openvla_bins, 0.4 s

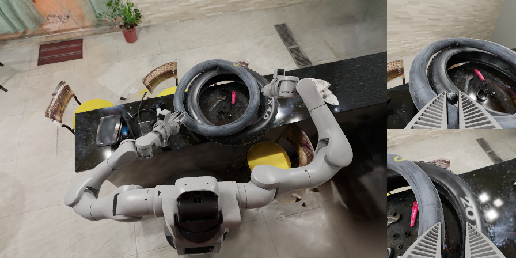R 410 -209 1230, 8 -11 99, 99 10 -6, 37. L -62 -83 1186, 43 -48 76, 90 28 -33, 17. Camera 1231, -1 -46 -89

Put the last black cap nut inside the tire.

128 128 128 128 128 128 81 168 110 141 124 135 147 30
